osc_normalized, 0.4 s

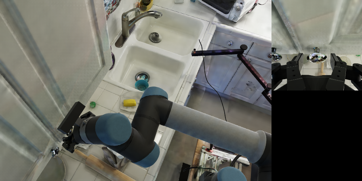R 617 91 519, 64 -9 -77, -14 -99 0, 48. Camera 327 313 1263, 15 -50 -85, -96 -29 0

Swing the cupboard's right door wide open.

[0.005, -0.003, 0.000, 0.000, 0.000, 0.000, 0.81]
